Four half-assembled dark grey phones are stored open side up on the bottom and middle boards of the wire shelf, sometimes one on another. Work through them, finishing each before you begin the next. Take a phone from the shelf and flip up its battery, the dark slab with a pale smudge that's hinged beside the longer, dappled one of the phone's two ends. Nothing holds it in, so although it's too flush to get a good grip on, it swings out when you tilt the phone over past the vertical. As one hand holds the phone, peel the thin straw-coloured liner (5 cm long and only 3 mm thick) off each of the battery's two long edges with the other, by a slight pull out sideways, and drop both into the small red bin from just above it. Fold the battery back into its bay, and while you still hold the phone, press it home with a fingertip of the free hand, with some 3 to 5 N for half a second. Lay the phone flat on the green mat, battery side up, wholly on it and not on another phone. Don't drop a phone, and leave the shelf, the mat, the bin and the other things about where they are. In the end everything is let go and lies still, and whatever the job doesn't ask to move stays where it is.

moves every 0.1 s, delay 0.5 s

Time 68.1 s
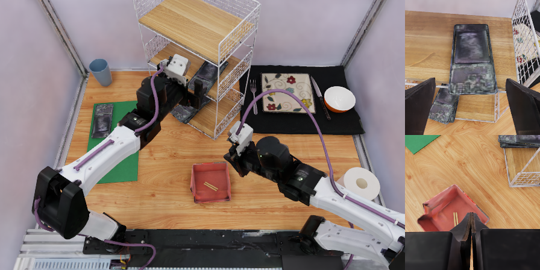C560 R510692346428540556562500579000 L487665396550511586586500450086

L499502499
L499502499
L500502499
L503504503
L506506508
L511509515499499500500
L515512522
L515511521
L512511520500498500500
L510507517501497500500
L510502517503497499500
L510503517503498499500
L507504514
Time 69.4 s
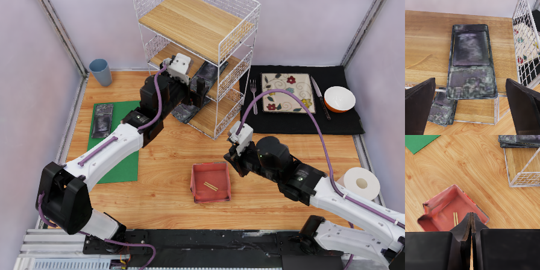C560 R510692346428540556562500579000 L489668399550512586586500450086

L506505512
L504504511
L504505511
L504507510
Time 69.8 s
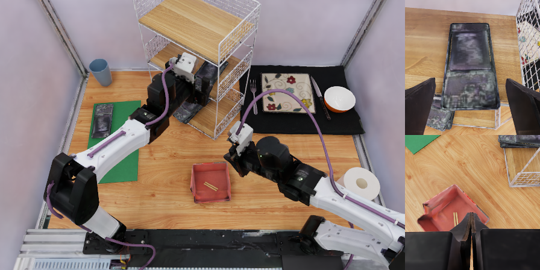C560 R510692346428540556562500579000 L492671402549513586587500450086

L503509509
L502509508
L502509507
L502509507
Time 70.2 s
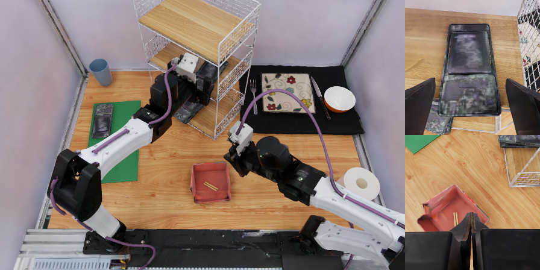C560 R510692346428540556562500579000 L493672404549512586587500450086

L502511507
L501511507
L501511507
L501510505
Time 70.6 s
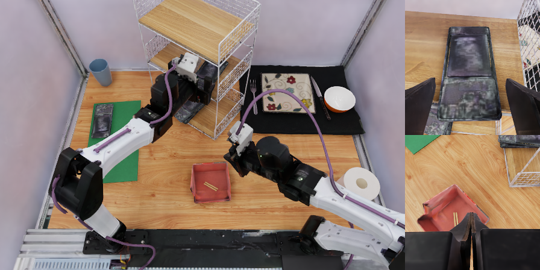C560 R510692346428540556562500579000 L493672404549511586587500450086

L500505503
hold
L500498500
L500498500
